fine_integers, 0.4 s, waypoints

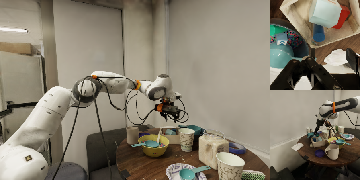R 794 153 128, 35 22 -91, -52 86 1, 60. Camera 181 -563 406, 43 90 -6, 90 -43 -2
79405,15297,12819,-7317,26312,1686,6027

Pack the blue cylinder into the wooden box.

75719,14134,17923,-7196,26748,1483,8820
